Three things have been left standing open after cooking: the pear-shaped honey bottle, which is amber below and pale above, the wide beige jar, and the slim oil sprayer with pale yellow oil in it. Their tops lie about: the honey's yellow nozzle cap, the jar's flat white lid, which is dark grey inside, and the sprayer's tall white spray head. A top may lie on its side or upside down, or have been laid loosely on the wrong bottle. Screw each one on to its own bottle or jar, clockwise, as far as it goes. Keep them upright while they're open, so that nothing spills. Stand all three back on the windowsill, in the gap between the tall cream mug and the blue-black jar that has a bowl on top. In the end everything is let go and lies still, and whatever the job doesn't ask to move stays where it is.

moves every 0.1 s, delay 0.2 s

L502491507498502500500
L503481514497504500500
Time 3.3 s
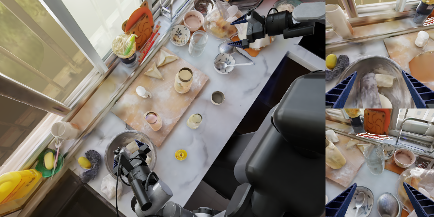C578 R578718389419557517520499598104e677635345 L459725258453561564578496562104e539708183

L510466527494508501493
L518459536492510501493
L527458542492512502492
L535465542492512501500
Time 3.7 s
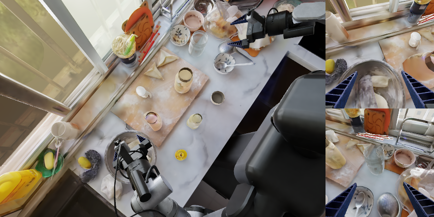C578 R578718389419557517520499598104e677635345 L463716266458566563583499556099e529704186

L542473541493512501500e460471522
L546479540493513501500e464469522
L550489536492513501500
L553493536493513501500
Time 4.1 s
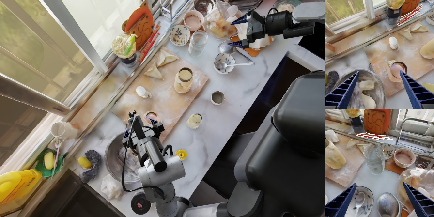C578 R578718389419557517520499598104e677635345 L478703283469573561591504542093e512695197

L556499534493514501500e483480536
L556503532494513501500e485478534
L555509529494513501500
L557513528494514500500
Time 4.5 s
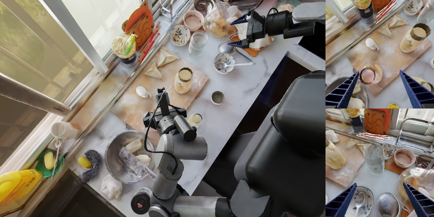C578 R578718389419557517520499598104e677635345 L504702299481579558597508522093e504687214

L556519524494513499500e502491534
L555523522494513499500e502490530
L553528519494514500500
L553531518495513499500
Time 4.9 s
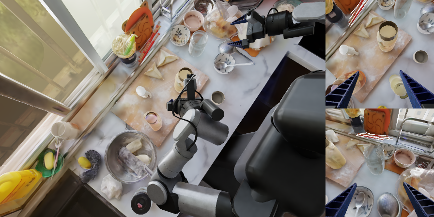C578 R578718389419557517520499598104e677635345 L527709309493584553600508502093e504684229

L551536514495513499500e510501521
L549540511496514499500e508499517
L545544508496514499500
L544546506496513498500
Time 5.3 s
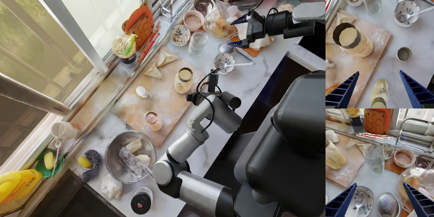C578 R578718389419557517520499598104e677635345 L547722315503587549599506484093e509685238

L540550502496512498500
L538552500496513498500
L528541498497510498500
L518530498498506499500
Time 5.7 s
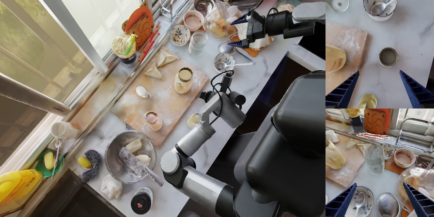C578 R578718389419557517520499598104e677635345 L565741318514589543593502464093e515690241

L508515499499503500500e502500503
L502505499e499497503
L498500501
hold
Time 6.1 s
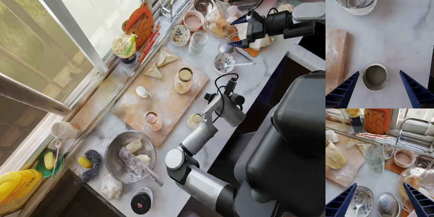C578 R578718389419557517520499598104e677635345 L572751317519590540590500456093e518693242

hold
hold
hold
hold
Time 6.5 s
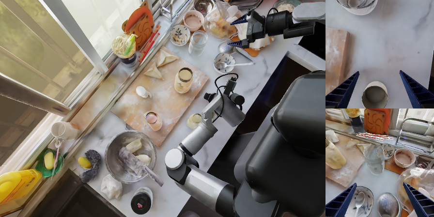C578 R578718389419557517520499598104e677635345 L572751318519590540590500457093e518693243

L496500495496500502500
L493500490493500503500
L487498483488500506500
L481497476483499509500
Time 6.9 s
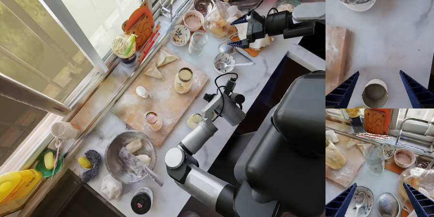C578 R578718389419557517520499598104e677635345 L571751316518592536590500456093e518692244

L479495476481499510500
L479496475481500509500e498472524
L484497482487500507500e495472519
L486499489491500506500
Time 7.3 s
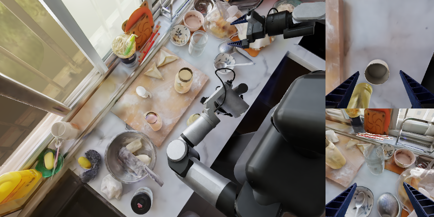C578 R578718389419557517520499598104e677635345 L563750304506600508590498456093e518685252

L493500493495500503500
L498500498e499495502
Le498495501
hold
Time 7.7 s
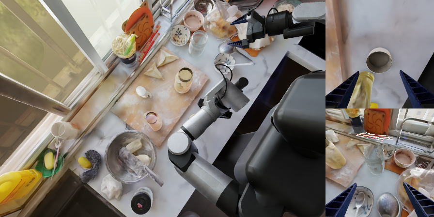C578 R578718389419557517520499598104e677635345 L560750301500600500590500457093e518679256

hold
hold
L501504500
L501509500
L501518500
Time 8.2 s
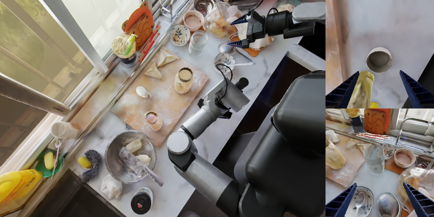C578 R578718389419557517520499598104e677635345 L560750301500600500590500457093e518678256

L502524500e501497503
L502524499e501496503
L497521500
L499515500
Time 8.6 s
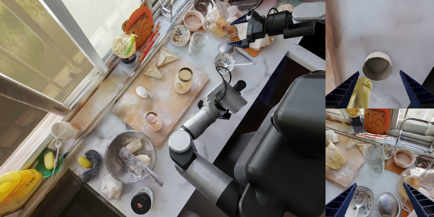C578 R578718389419557517520499598104e677635345 L560759301500600500590500457093e518679256

L501510499
L501505500500500500460
L500502500500500500460
L500501500500500500460
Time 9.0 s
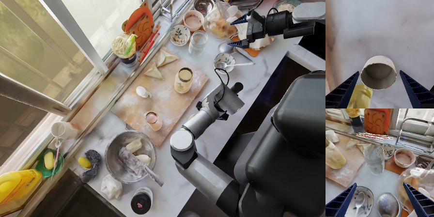C578 R578718389419557517520499598104e677635345 L560763301500600500590500457079e519680256

L500501500500500500460
L500500500500500500460
L500500500500500500460
hold
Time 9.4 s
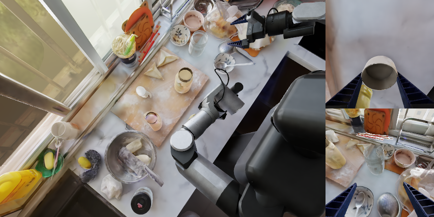C578 R578718389419557517520499598104e677635345 L560763301500600500590500457070e519680256

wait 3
R493496491501494503500 L500493500
R485492483502489505500 L500485500
R474486471503481510492 L499469502502499498490
R466481460504474514492 L499457502505498495490
R463479457505474518492 L496446505511495489490
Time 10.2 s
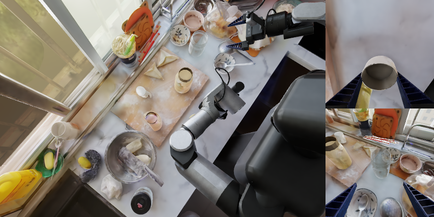C578 R574715383415552507507498600102e677639345 L560759300501600500590499457070e517678255

R462478457505475519500 L495440506515492483490e462485460
R462479456505476520500 L493438508517490479490
R462478457506476521500 L492437509518490478490
R462479456505477522500 L487437511518491477490
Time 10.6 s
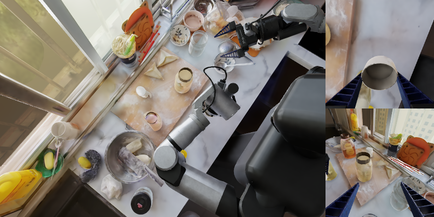C578 R559707364408529475470487594093e674656348 L558736302519597517593488465070e505673243

R462478457505479524500 L484438512517491476490
R463479457504480525500 L477442515516490476490
R463479457504481526500 L473444517515491475490e502516465
R471484468503486520500 L465451522514491474490e507522479
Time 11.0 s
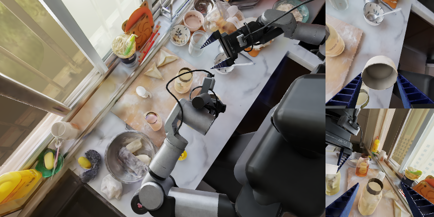C578 R543698345416501446449465579093e661676352 L553710307547577544588463471070e497672222

R479489478501491514500 L460456526514492473490
R490495490500496507500 L454472529512493473490
R497499497 L450485531512494473490
L461498523508496479490
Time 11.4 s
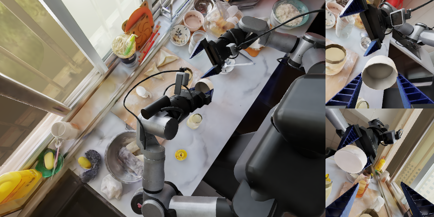C578 R533691333430482431447448568093e645690352 L537689318567539564569435467070e500681215

L472505516505497485490
L486503507502499493490
L495500502
L500497500
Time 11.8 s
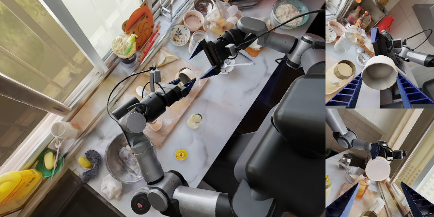C578 R533691333430482431447448568093e644690352 L525690325570517569554424464070e504686221

L500498499
L500498499
L499498499
hold
hold
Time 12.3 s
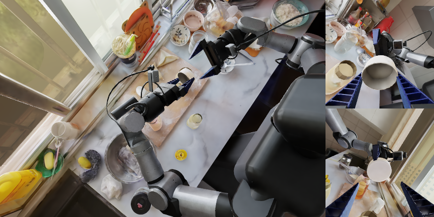C578 R533691333430482431447448568093e644690352 L525689325570517569554424464070e504686222

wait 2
R497499496
R493498492499501501500
R486495485498502502500
R482494480498502501500
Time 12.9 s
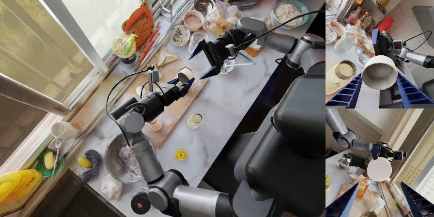C578 R531691331429481432448449568093e643691351 L525689325570517569554424463070e504686222

R483494480
R484493482499500501500
R489495488
R493497492
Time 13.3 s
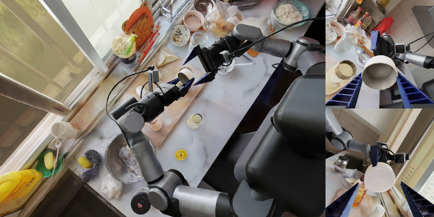C578 R524689324428479434450449570093e641693350 L525689325570517569554424464070e504686222

R496498497500500500460
R499498498500500501460
R500499500500501500460
R500499500500501500460
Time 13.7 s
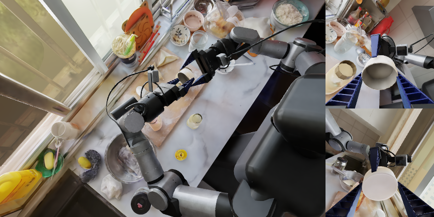C578 R522689322428479434450449570072e639694350 L525689325570517569554424463070e504686222

R500499500500500500460
R500499500500500500460
hold
hold
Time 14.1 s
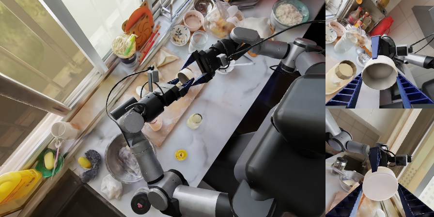C578 R522688322428479434450450570072e639694349 L525689325570517569554424463070e504686222

hold
hold
L501501500500500500522
L501501500500500500522
L501500500500500500518
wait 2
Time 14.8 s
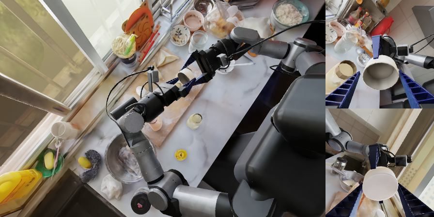C578 R522688322428479434450449570072e639694349 L525689325570517569554425463091e504686222

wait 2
L496499496
L492498492
L483496485
L477495480
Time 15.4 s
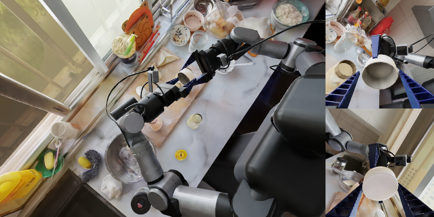C578 R522688322428479434450449570072e639694350 L524689323571517569554424463091e503685221

R499496501505500501490 L476495480
R498492503510501502490 L479495482
R496482504520501503490 L486497488
R495476505527500504490 L492498493
